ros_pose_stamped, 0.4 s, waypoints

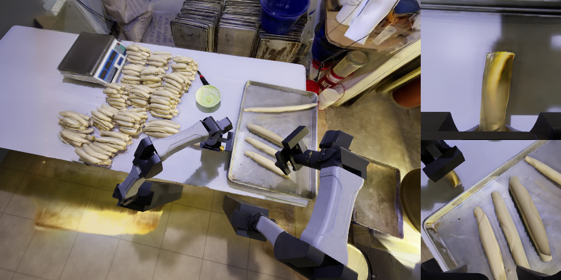R 283 -345 192, 31 42 -85, 78 -63 -2, 74. L 329 15 42, 3 0 -100, -100 -2 -3, 37. Camera 113 -75 794, 30 7 -95, 21 -98 -1
right_pose: {position: {x: 0.2831, y: -0.3453, z: 0.1922}, orientation: {x: -0.869, y: -0.414, z: -0.241, w: 0.127}}
right_gripper: {position: 0.0740}
left_pose: {position: {x: 0.3292, y: 0.0146, z: 0.0418}, orientation: {x: -0.713, y: 0.701, z: -0.010, w: 0.010}}
left_gripper: {position: 0.0367}

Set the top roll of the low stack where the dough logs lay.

right_pose: {position: {x: 0.2830, y: -0.3452, z: 0.1922}, orientation: {x: -0.868, y: -0.414, z: -0.241, w: 0.128}}
left_pose: {position: {x: 0.3285, y: 0.0158, z: 0.0423}, orientation: {x: -0.713, y: 0.701, z: -0.004, w: 0.010}}
left_gripper: {position: 0.0474}
